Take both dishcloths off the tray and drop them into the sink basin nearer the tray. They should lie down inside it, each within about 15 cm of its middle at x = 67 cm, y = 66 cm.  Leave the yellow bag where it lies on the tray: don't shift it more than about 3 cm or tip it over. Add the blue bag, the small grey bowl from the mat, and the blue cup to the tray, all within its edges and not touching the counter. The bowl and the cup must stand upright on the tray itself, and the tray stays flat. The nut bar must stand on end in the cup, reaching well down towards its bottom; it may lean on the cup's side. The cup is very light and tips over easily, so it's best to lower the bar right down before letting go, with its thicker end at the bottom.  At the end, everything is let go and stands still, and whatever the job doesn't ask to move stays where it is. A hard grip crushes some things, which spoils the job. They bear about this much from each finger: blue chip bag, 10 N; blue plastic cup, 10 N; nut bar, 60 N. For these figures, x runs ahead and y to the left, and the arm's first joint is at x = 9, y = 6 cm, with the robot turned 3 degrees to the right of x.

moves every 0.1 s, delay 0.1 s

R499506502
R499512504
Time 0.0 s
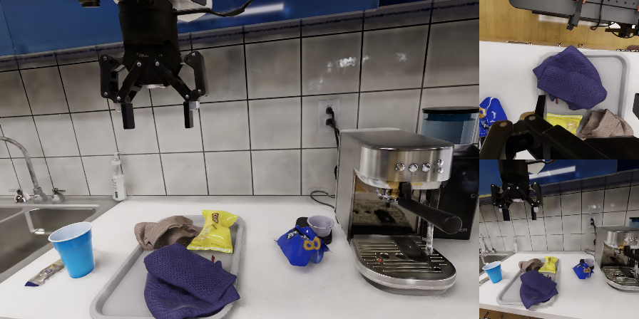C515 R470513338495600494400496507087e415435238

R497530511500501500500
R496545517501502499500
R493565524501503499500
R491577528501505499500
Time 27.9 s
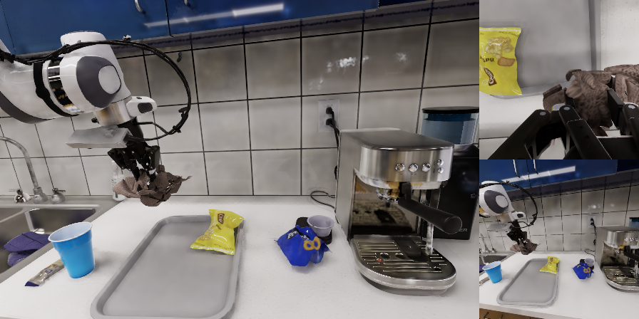C515 R434550402507595530403500524037e423429284

R501501502
R501501502
R501501502
R501501502
R501501502
R501501502
R501501502
R501501502
R500501502
R500501502
R500501502
R500501502
R500501502
R500500502
hold
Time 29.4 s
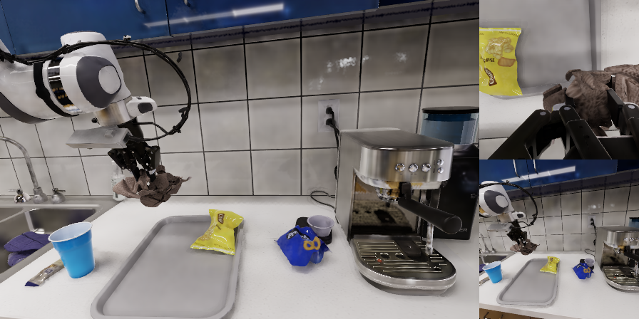C515 R434551402507595530403500524037e423429284

hold
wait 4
R493500501500499500490
R487500502500497500490
R468501505500493500490
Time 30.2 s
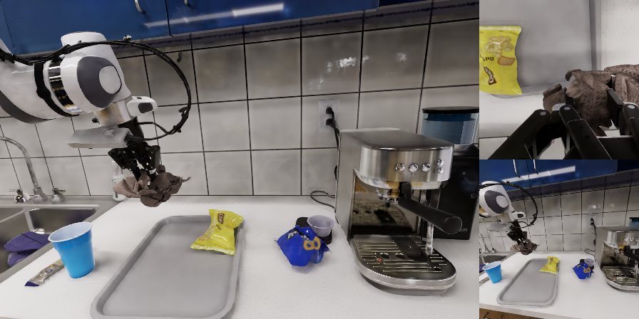C515 R433551402508595530403500523036e423429284

R452501507501489501490
R432502510501485501490
R420502512501482501490
R412503513501479501490
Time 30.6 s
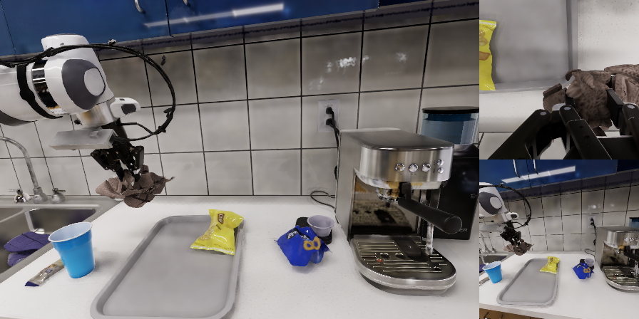C515 R419551404504595532401501512036e420430285

R411505514501478501490
R411507513501477501490
R413509513501476501490
R413512512501475501490
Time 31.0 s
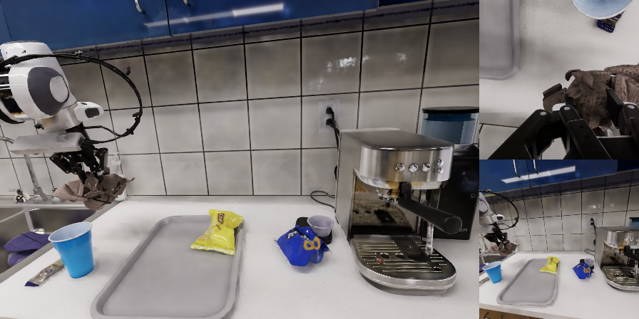C515 R390551407497594533400500490036e415431290

R413514511501474501490
R412516510502472501490
R412518509502472502490
R413522507502470502490
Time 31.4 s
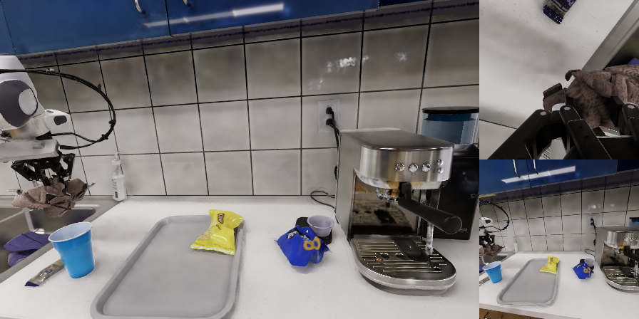C515 R363555409487594532407500464036e407434297

R413524505502470502490
R413526505502469502490
R414528505502469502490
R420536507502471502490
